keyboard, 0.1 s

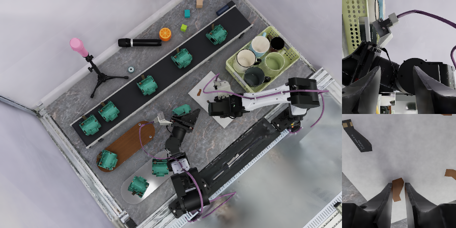R 239 1379 285, -10 93 35, 96 -1 29, 16. L 102 1228 248, 37 1 93, 0 -100 1, 38. Camera 1402, 0 98 19, 100 0 0

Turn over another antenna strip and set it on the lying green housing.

R> a1 r4 x5 L> x1
